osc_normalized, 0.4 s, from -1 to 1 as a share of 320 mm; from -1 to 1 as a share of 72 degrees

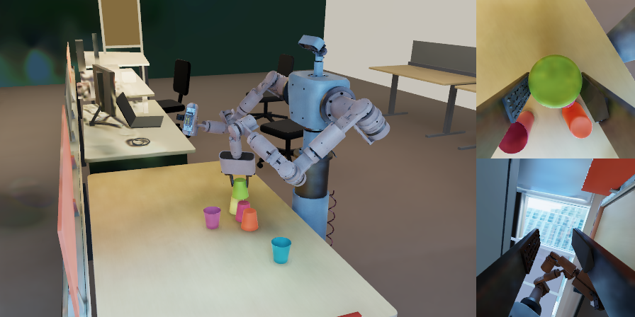R 561 -138 439, 30 93 22, 26 14 -96, 44. L 368 5 162, -23 -40 -89, -87 50 0, 60. Camera 992 1674 932, -33 -88 -34, -94 35 0

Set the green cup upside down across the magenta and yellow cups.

[0.000, 0.000, 0.000, 0.000, 0.000, 0.000, -0.07, 0.000, 0.002, -0.014, 0.000, 0.000, 0.000, -0.09]
